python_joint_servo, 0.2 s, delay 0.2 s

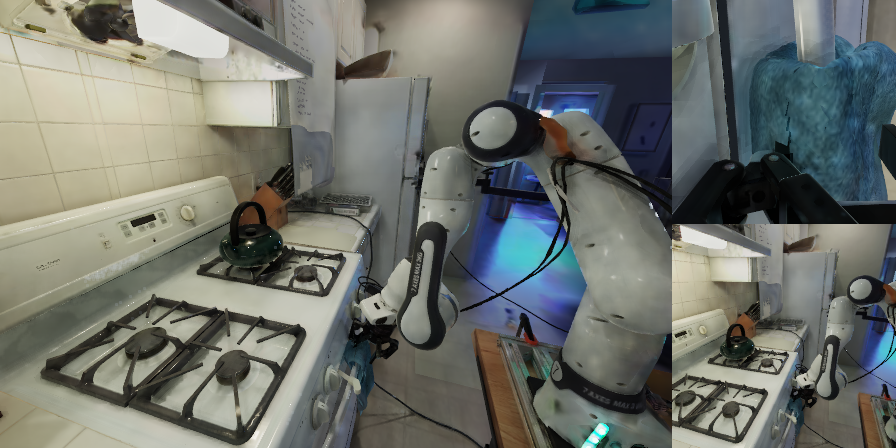R joints -30 36 16 -151 6 206 -115, 456 -86 -163, 36 2 -93, -93 -4 -36, 56. Camera 358 522 451, 29 -90 -33, -95 -32 4
arm.servo_j([-0.520, 0.635, 0.286, -2.629, 0.099, 3.593, -2.011])
arm.gripper.move(0.056)

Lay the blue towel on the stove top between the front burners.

arm.servo_j([-0.523, 0.634, 0.287, -2.637, 0.095, 3.601, -2.011])
arm.gripper.move(0.012)
